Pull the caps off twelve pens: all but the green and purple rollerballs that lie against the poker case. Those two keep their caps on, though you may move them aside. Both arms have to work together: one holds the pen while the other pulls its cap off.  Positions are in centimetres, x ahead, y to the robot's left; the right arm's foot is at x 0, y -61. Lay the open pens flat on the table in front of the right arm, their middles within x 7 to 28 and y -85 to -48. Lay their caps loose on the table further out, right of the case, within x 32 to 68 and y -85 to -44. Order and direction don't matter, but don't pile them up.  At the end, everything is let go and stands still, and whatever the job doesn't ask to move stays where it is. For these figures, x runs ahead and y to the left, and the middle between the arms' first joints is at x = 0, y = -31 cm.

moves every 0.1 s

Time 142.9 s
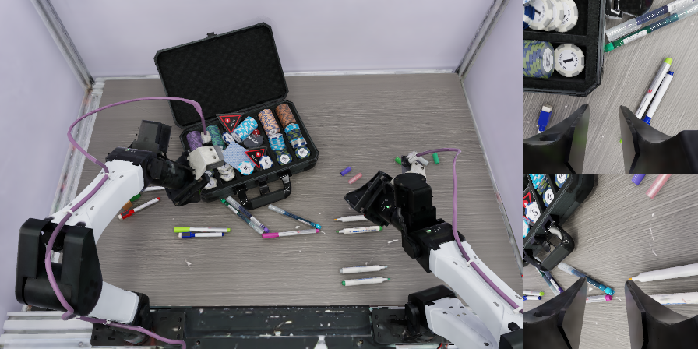C560 R547714357468557576576563485039 L455716363554581525541501409030

R485496495504509507500 L462499499
R490496498504508506500 L469498501
R492495500504509506500 L471498501500501499500
R493495501504509506500 L471498503500501499500
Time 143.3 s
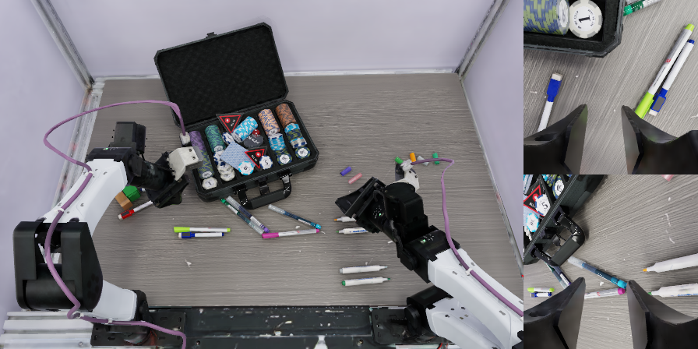C560 R542714354467554577573567484041 L443717363551582526544501410032

R489496498504508506500 L464497505500499499500
R493496500503508505500 L471495506
R494495501504509506500 L472496506500500499500
R495494501504509506500 L474497505
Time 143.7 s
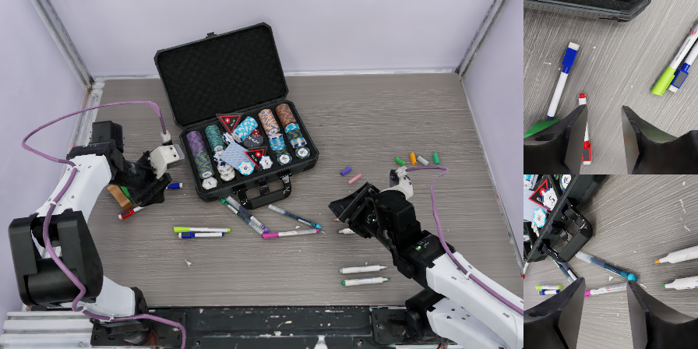C560 R538714352466552578570570483041 L432718365549583527547501412032

R493495500504508506500 L470497506500500498500
R496495502504508505500 L476497504
R498495503504508504500 L484499502
R498496503504508504500 L489500502500502498500
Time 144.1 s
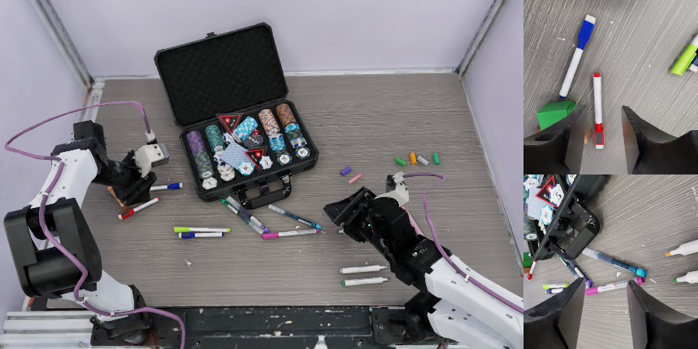C560 R535714350466551579567572483041 L424719366548583528549502413032

R497496502503507504500 L488502503
R498495503503507503500 L488502504500500498500
R500496504503507503500 L492499504
R501496504503506502500 L496499503
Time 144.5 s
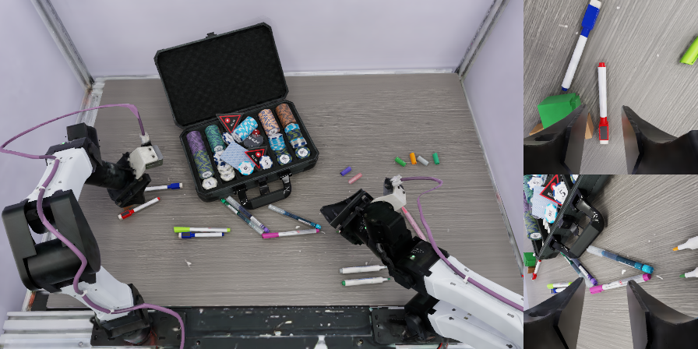C560 R533714349466549580565574482041 L420721366548584527548501413032

R501496504503506503500 L499501504
R500497503503506502500 L500503504
R499498502503506502500 L501506504
R500498503503505502500 L501506504501499497500
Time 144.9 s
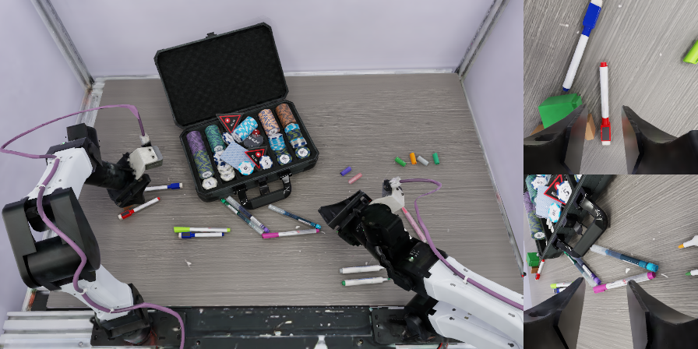C560 R532713348465548580564575483041 L420722366548584527548501412032

R502498504503506502500 L501505502501499497500
R504498505502506502500 L502504500500499497500
R504498505502505501500 L502502499500499497500
R503498505502505501500 L502502500500499497500
